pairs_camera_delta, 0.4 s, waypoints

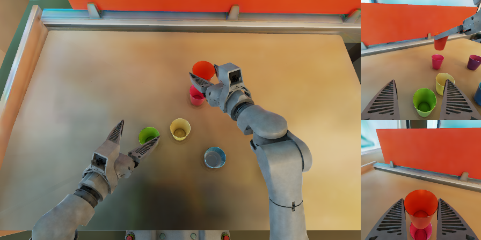R 81 -164 685, -33 -58 74, 93 -33 15, 82. L -131 36 645, 33 -56 76, 92 38 -12, 119. Base. Camera 803, 3 -35 -93

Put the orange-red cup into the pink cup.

R: position x=-1 y=+25 z=+63 rotation rx=-0.2 ry=+0.0 rz=+0.0 grip=-13 | L: position x=+0 y=+0 z=+0
